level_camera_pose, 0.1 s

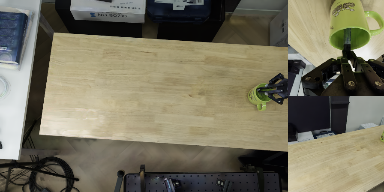R 522 1217 266, -66 75 9, -13 0 -99, 15. Camera 1340, 0 98 19, 100 0 0
R630804317434575509487500401015

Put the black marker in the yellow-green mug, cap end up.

R630804316434575509487500401000
